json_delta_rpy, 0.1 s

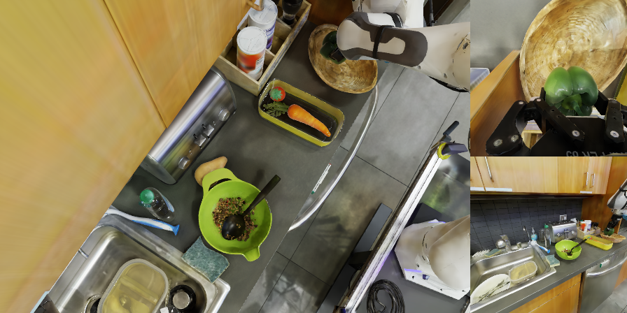R 474 -343 109, 22 1 -98, -3 100 0, 72. Camera 407 307 1194, 13 -21 -97, -85 -53 0

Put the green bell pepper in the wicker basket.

{"arm": {"position": {"x": 0.9, "y": 1.0, "z": -6.6}, "rotation": {"roll": 0.5, "pitch": -0.2, "yaw": 0.0}, "grip": 0.36}}
